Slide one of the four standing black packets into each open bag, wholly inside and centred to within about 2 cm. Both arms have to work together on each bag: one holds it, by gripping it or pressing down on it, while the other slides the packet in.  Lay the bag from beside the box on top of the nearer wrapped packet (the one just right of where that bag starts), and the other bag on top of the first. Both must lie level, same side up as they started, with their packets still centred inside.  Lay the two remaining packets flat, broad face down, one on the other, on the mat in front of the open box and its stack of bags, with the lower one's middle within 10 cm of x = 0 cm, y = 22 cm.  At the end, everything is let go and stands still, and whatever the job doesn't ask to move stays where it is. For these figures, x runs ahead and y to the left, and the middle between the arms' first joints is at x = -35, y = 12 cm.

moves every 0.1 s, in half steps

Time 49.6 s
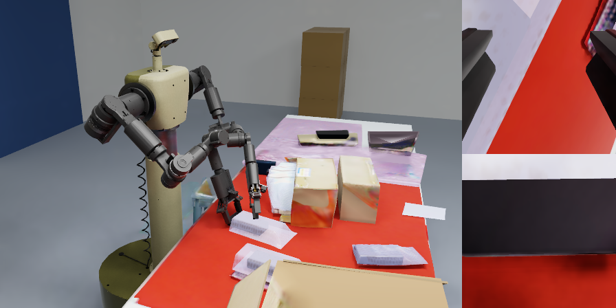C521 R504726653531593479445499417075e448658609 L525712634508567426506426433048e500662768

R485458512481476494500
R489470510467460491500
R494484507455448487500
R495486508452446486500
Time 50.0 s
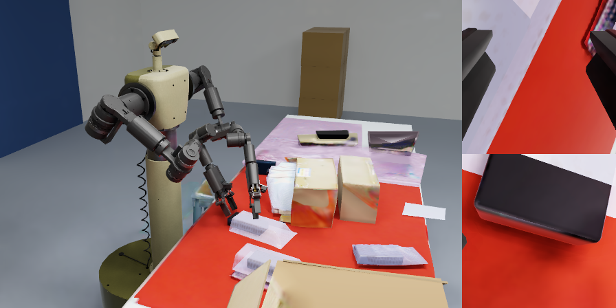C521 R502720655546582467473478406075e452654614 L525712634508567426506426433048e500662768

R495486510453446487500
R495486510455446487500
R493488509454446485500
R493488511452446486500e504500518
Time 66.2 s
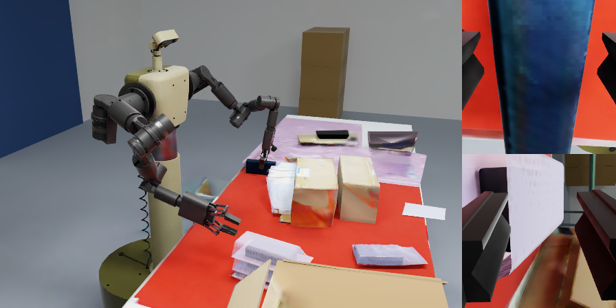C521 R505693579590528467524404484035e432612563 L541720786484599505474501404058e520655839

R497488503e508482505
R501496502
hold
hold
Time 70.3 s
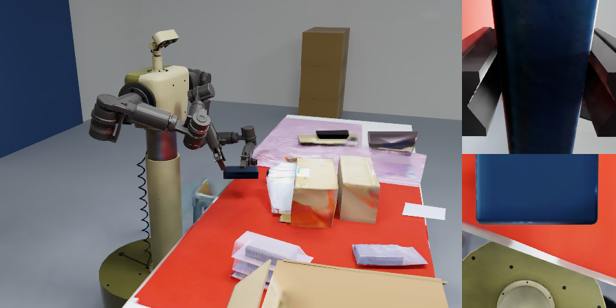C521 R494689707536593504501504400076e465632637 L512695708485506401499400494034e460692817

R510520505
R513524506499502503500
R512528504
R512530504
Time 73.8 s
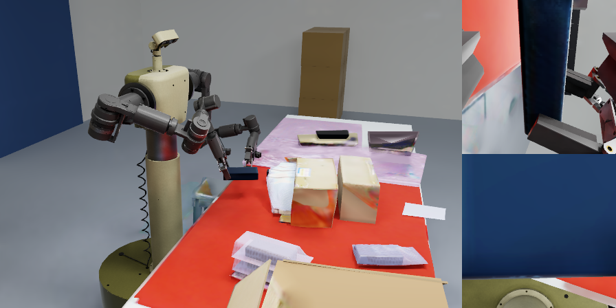C521 R498702708536593503500503400072e463638637 L519695725484524404498403476058e469689829

R497564497497500499490 L556510543558502485500
R497586497496500499490 L558512543558504485500
R497582497 L561510544558504483500
R497570497497500499490 L559508544558502483500e590472363
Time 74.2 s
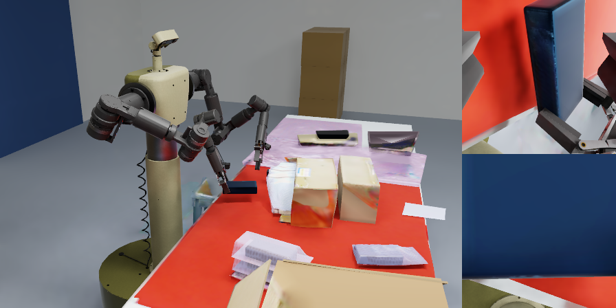C521 R497718707536593500500500400072e460645637 L532698735485565425487424436058e493681826

R497552497 L560504542558500483500e584462380
R497538499e480534503 L556502537557500488500e600436459
R500530500e480532503 L559508544558502485500
R498528501 L559504544558502485500
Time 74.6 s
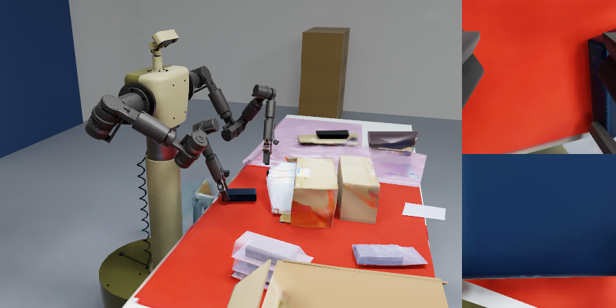C521 R497726707536593500500500400072e457651637 L542700743491589456482455413058e509672811

R500520500 L555504540553502489500
R498518501 L548502533545502490500
R500510500 L537502527535502491500
Re491514503 L532502522530502493500
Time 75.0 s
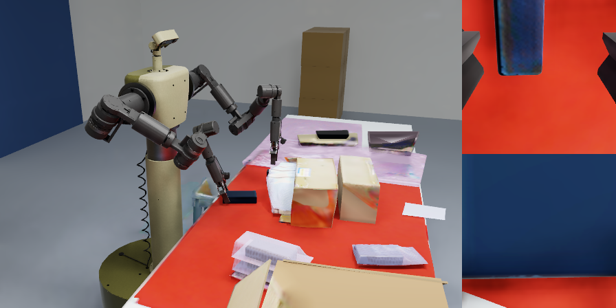C521 R497729707536593500500500400072e456652637 L553702752498600492478492403058e521658803

Re489514504 L520500514522502496500
L512498509512500498500
L506500504
hold
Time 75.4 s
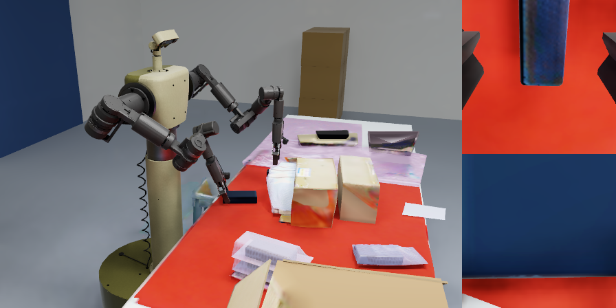C521 R497729707537593500500500400072e455654637 L555702753500600500478500402058e523655801

hold
hold
R500500500500500500514 L494514500
R500500500500498500506 L485528501502502499500
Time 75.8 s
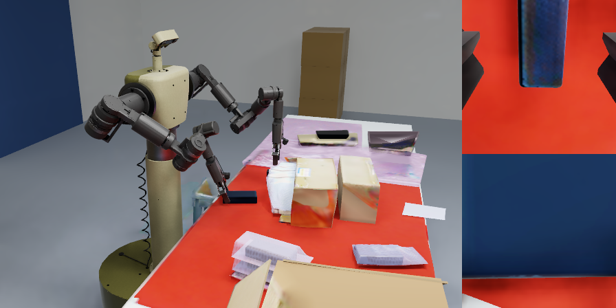C521 R497729707537593500500500400072e455654637 L555703753500600501477501403058e523656801

R494484500500500500506 L480550503
R487468500500500500505 L479568501
R479438501 L486564503
R477410500e510482511 L494554502
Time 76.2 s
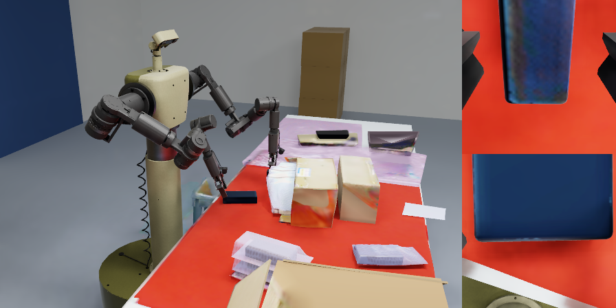C521 R494719707536593500500500400075e457651638 L551716753501600501477501403058e518663804

R485392499e514474514 L498538501
R491384499503498501500 L500524500
R496394499 L500510500
R496406499504498499500
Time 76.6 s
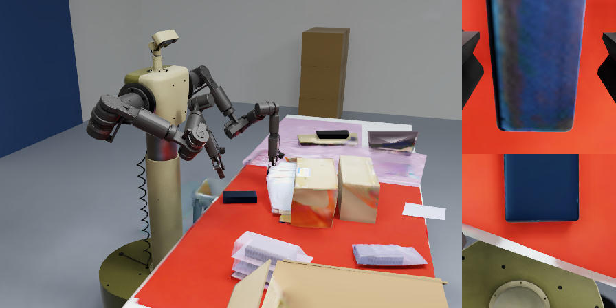C521 R492696706536593502501502400075e461644641 L551720753500600501477501403058e517665805

R496424501
R498440501
R497460499
R500476500
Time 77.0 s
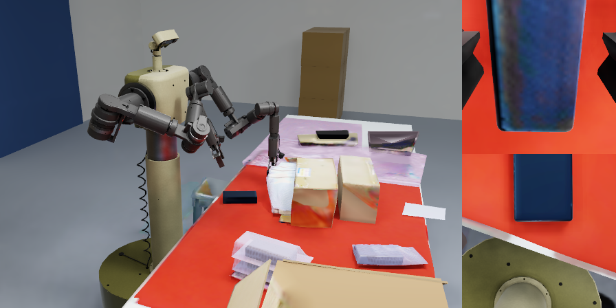C521 R492685706536593503501502400075e463638642 L551720753500600501477501403058e517665805

R500490500
Re505488492
Re505490492
hold
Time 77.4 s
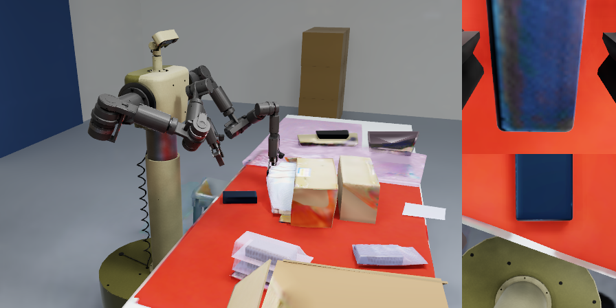C521 R491683707536593503501503400075e464636642 L551720753500600501477501403058e517665805

hold
hold
L500500500500502500460
L500500500500502500460
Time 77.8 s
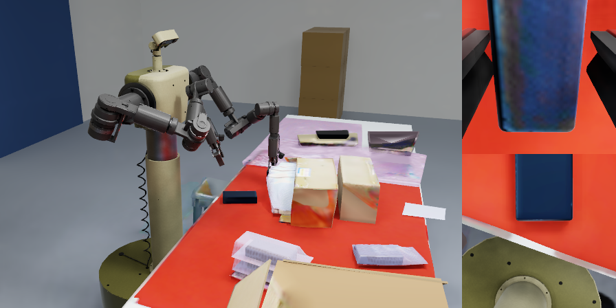C521 R491683707536593503501503400075e464636642 L551720753501600501476501403041e517665805

L500500500500500500460
L500500500500500500467
L500500500500500500467
L500500500500500500467
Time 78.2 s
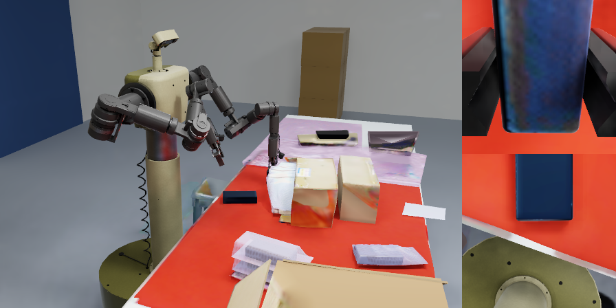C521 R491684707536593503501503400075e464636642 L551720753501600501476501403034e517665805

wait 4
L501492502500498500490
L501484504500496500490
L503488508500482500490
L504494511500470500490
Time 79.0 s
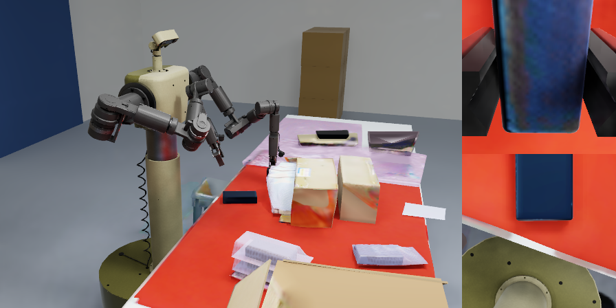C521 R491684707536593503501503400075e464636642 L551718755500600502483502401034e517664805

L503500508498478501490
L504506505498486501490
L501510504500492500490
L501510502
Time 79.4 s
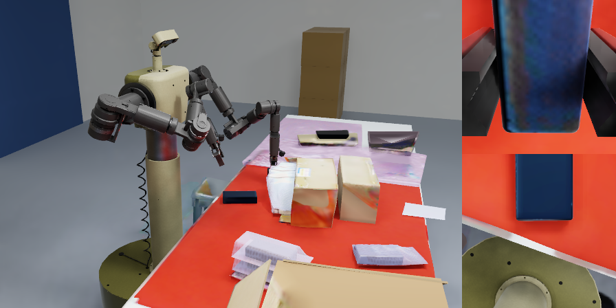C521 R491684707536593503501503400075e464636642 L552719756500600501496501400034e516666805

L500506500
hold
hold
hold
L500500500500498500526
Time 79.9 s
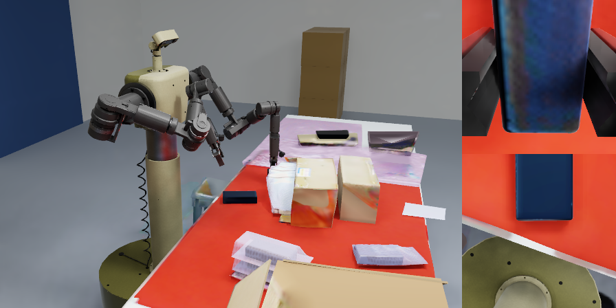C521 R491684707536593503501503400075e464636642 L552720756500600501496501400034e515666805

L500500500500498500526
L500500500500500500525
L500500500500500500509
hold
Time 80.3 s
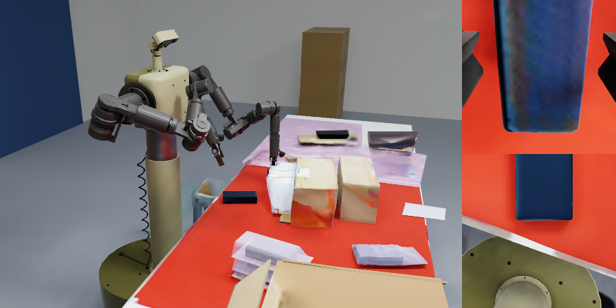C521 R491684707536593503501503400075e464636642 L552720756500600501497501400059e516665805

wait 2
L519500499500500506500
L540502498500500513500
L557498498500498517500
L563498498501496521500
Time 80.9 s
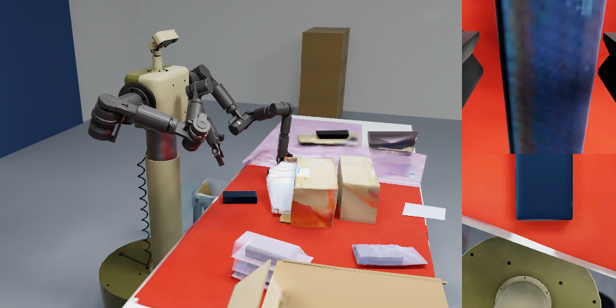C521 R491684707536593503501503400075e464636642 L561721757489599502497502400059e522657802

L547496495501496515500
L530494495499498509500
L514498497
hold
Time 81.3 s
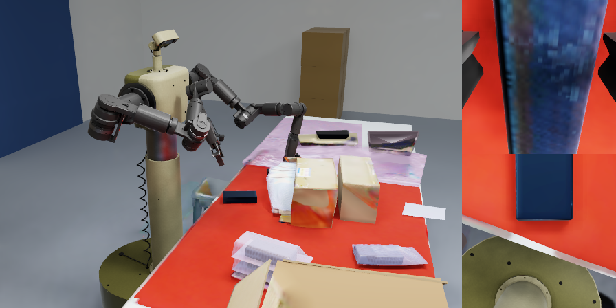C521 R491684707536593503501503400075e464636642 L566721756483598502498502400059e527647797

hold
hold
hold
L500500500500500500460
R500502500 L500500500500500500460
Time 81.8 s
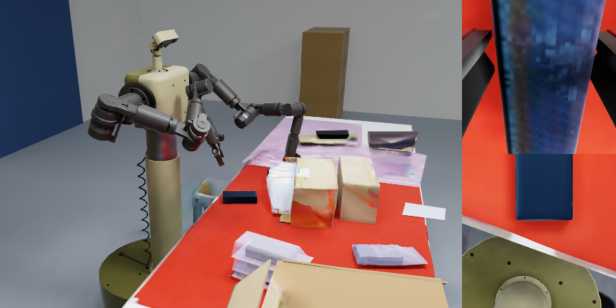C521 R491684707536593503501503400075e464636642 L566721756483598502498502400041e527647797

R503504501 L500500500500500500460
R503504501 L500500500500500500467
R502506499e506490487 L500498500500500500467
R504508499503500501500e506488483 L500500500500500500467
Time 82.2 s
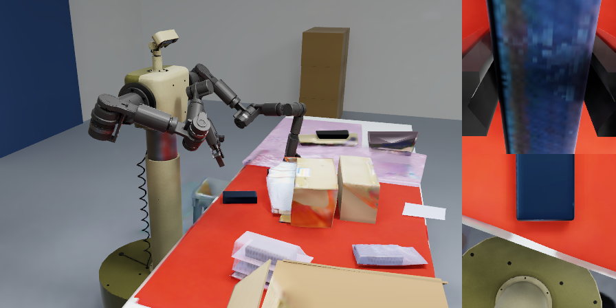C521 R492685707536593503502503400075e464635641 L566721756483598502498502400034e527647797

R506508498 L500484500
R504510499 L501466502
R503508501 L485450501494500500490
R503508501 L470438500488500502490
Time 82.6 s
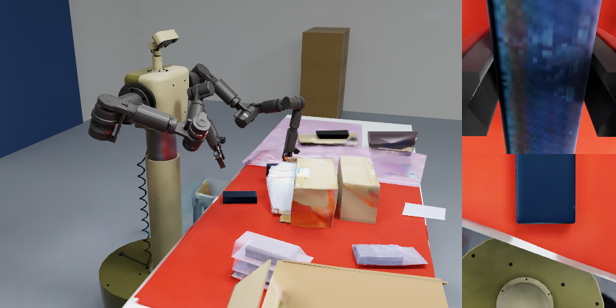C521 R493686707536593504501504400075e464635639 L564712755482598498498498400034e526649800

R503506501 L433456503470502507490
R504506499e504488492 L401476502457502509490
R502506499e505486492 L392488497451502512490
R502504499 L395488487446502509490
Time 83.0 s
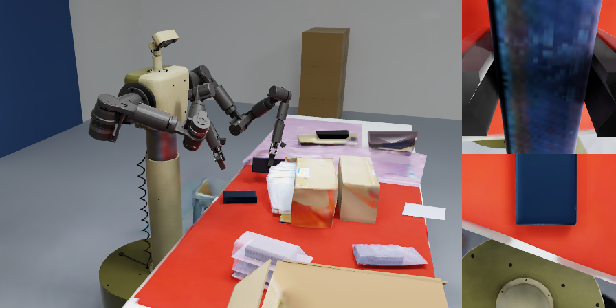C521 R493688707536593504502504400075e465634638 L547706754477593471498470405034e518663810

R503504501 L406488475445500507490
L416486467446500505490
L424484455446500503490
R500502500 L430486449445498501490
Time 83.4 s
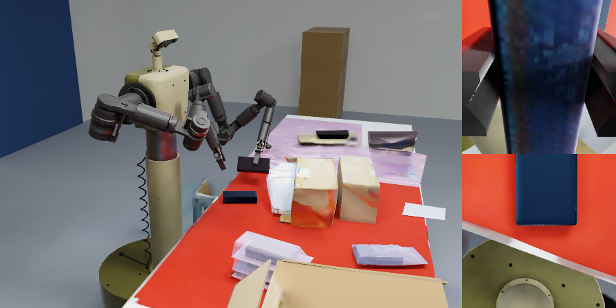C521 R493688707536593504501504400075e465634638 L527701745474569432498430429034e494681816

L439484437445496501490
Re504486494 L444482429445494501490e383540460
Re506484493 L453482417445492501490e386528450
L462482407447492500490
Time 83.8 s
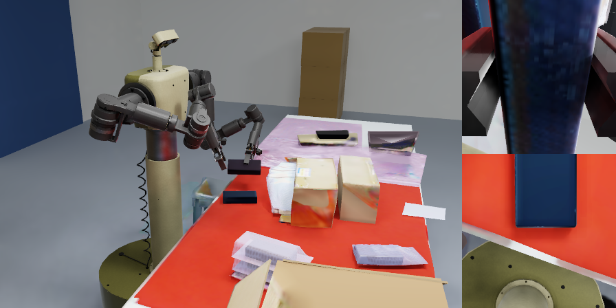C521 R494688707536593504502504400075e465632638 L516697728478535409498407464034e470689809

L472484412455492499490
L481484418462492501490
L488488432473494501490e462502495
L493490445479494501490e478504515
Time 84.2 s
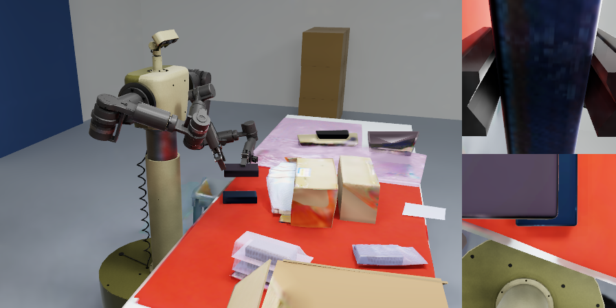C521 R493688707536593504502504400075e465632638 L513694713483512402499401488034e458690803

L496494465485496499490
Re504484494 L496496478492498501490
Re504486494 L498498490e502502516
Le506504521
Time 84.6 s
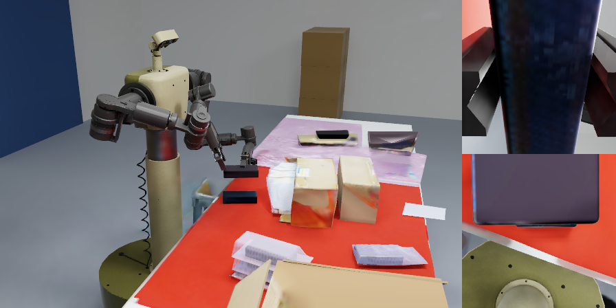C521 R494688707536593504502504400075e466630637 L513694708485505401499400495034e456691804

hold
hold
hold
hold
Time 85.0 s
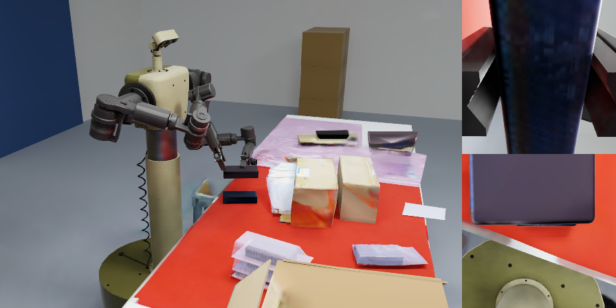C521 R493688707536593504502504400075e466631637 L512694708485505401499400495034e456691805

hold
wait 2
R506508504500502500500
R512516510499504498500
R512522510
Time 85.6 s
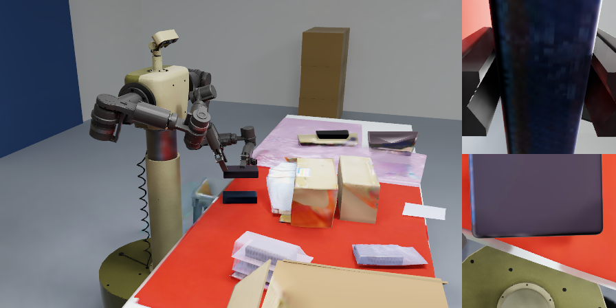C521 R495691708537593503500503400075e466631638 L512694708485505401499400495034e456691805

R511526507
R511528502
R511530502
R509524501
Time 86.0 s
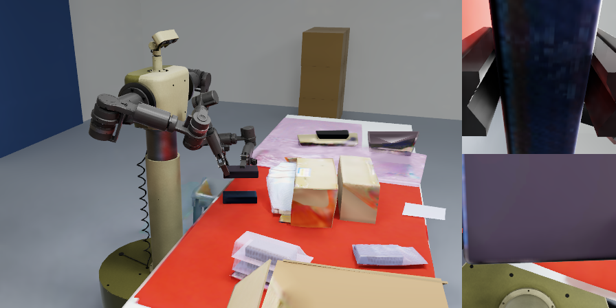C521 R497696709537593503500503400075e465633638 L512694708485505401500400495034e456691805

R506518500
R504510501
hold
hold
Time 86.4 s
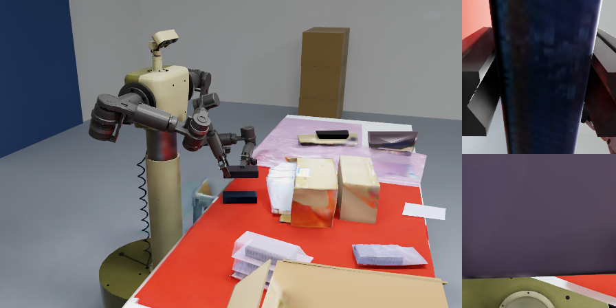C521 R498698709537593503500503400075e465634638 L512694708485505401500400495034e456691805

hold
R500500500500502500460
R500500500500502500460
R500500500500500500460
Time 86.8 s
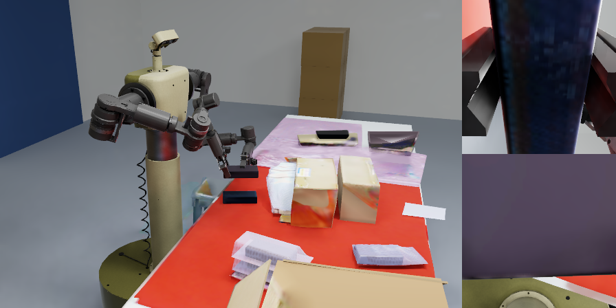C521 R498698709537593503499503400072e465634638 L513694708485505401499400495034e456691805

R500500500500500500460
R500500500500500500460
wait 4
L500500500500500500526
L500500500500500500526
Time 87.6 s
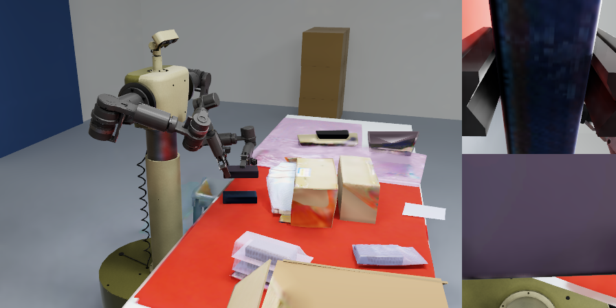C521 R498698709537593503499503400072e465634638 L512694708485505401499400495042e456691805

L500500500500500500524
L502500499500500500509
hold
hold
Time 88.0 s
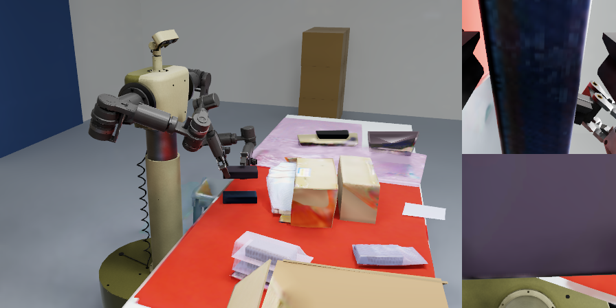C521 R498699709536593503500503400072e465635638 L512694708485505401500400495058e456691805

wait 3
L502498518
L506498538
L510496575e514502567
L517492605e516500586
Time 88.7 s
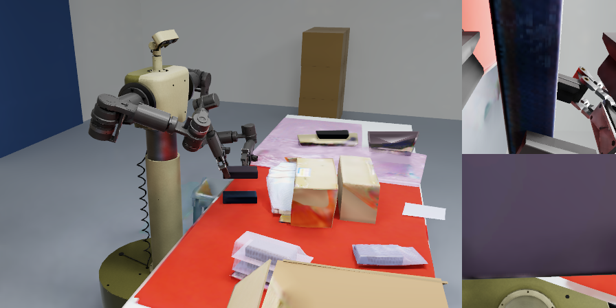C521 R498699709536593503500503400072e464635638 L514692720485504401499400496058e458691814

R499518498 L518488608
R498538494498500501490 L516482601
R497556492496502501490 L511484583
R496570495496502499490 L510488567
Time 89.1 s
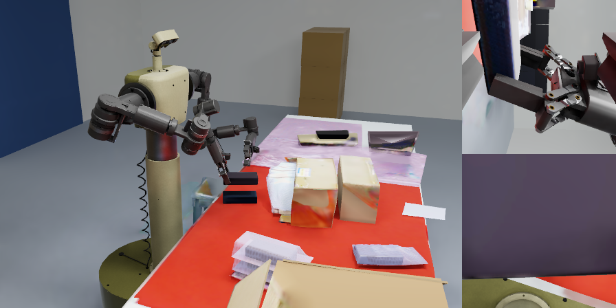C521 R498708707536593501499501400072e463638637 L517689740485505401499400496058e461690827

R496558495 L508492544
R497542497 L503496526
R500532500e487528505 L502498512
R500528500e486528507 Le503502490
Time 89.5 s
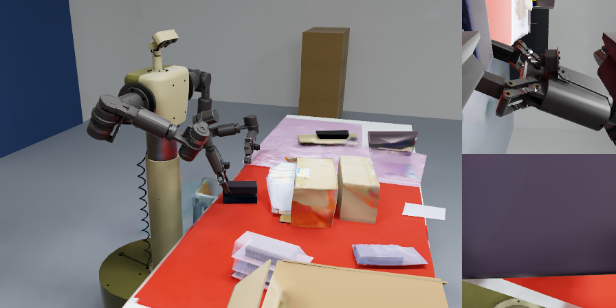C521 R497716707537593500499500400072e461644637 L518688745485505401499400495058e462689830

R498524501 Le502502489
R498518501
R500510500
hold
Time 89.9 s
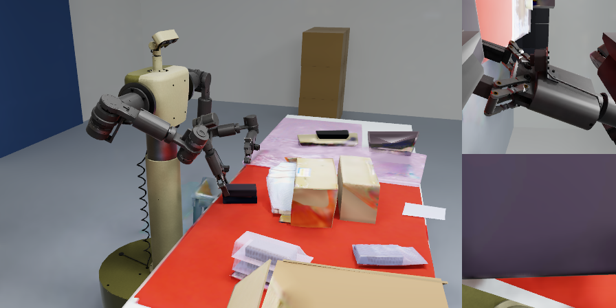C521 R497720707536593500498501400072e459647637 L518689745485505401500400495058e462689829

hold
hold
R500500500498500501514
R500500500498500501506
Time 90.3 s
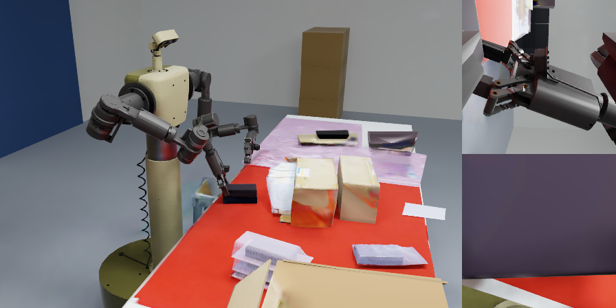C521 R497720707536593500499500400072e459647637 L518689745485505401500400495058e462689829

R500500500500500500506
R500500500500500500505
hold
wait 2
R494484500
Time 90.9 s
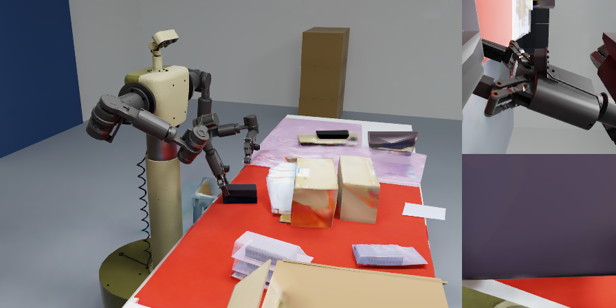C521 R497720707536593500499500400075e460646637 L518689745485505401500400495058e462689829

R487466500
R477442500
R470424498
R474432499e505486513
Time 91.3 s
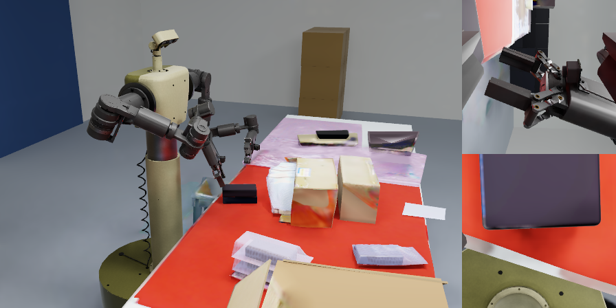C521 R492707707536593499498500400075e462642638 L518689745485505401500400495058e462689829

R479444501e504492516
R484462502
R489478500
R496490499
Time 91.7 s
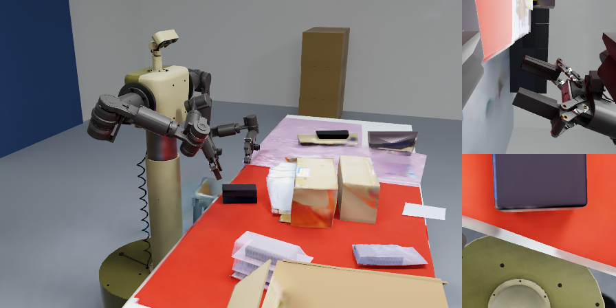C521 R489700707536593499499500400075e462641640 L518689745485505401500400495058e462689829

hold
hold
hold
hold
